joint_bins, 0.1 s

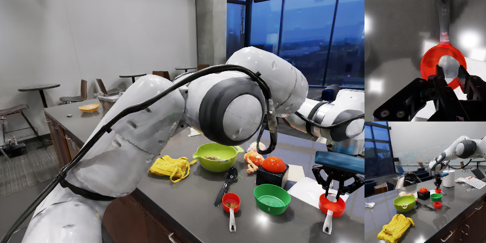R joints -24 42 2 -76 -1 117 -28, 680 -277 67, -2 1 -100, -10 99 1, 25. Camera -34 -334 537, 66 68 -32, 71 -71 -6

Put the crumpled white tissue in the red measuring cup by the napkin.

128 129 128 128 128 129 128 0
